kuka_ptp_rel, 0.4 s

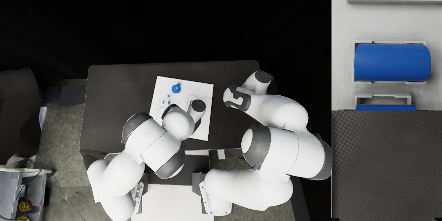R joints -18 6 1 -144 -1 149 39, 449 -384 161, 0 0 -100, -18 -98 0, 76. L joints -55 30 7 -131 -12 160 -72, 364 -124 41, 0 0 -100, 99 -17 0, 49. Camera 48 29 1173, 32 0 -95, 0 -100 0

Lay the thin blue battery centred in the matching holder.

R: GRIP(77.3)
L: PTP_REL {A1 0.02, A2 0.07, A3 -0.04, A4 0.08, A5 0.02, A6 -0.04, A7 -0.03}
L: GRIP(4.0)
